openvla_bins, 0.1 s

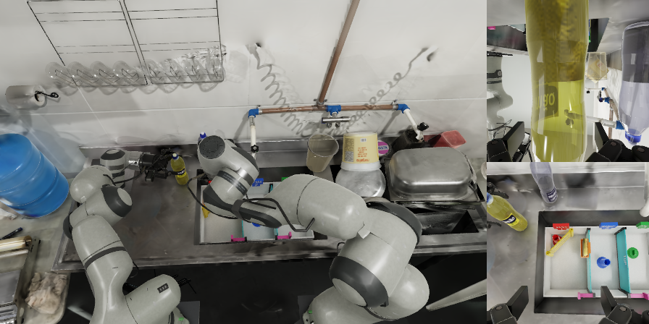R -91 63 1089, -2 28 96, 100 -4 3, 88. L -291 14 1333, 99 9 -7, 11 -82 56, 86. Camera 1250, 0 -56 -83

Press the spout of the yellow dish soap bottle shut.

128 128 128 128 128 128 253 128 128 128 128 128 128 250
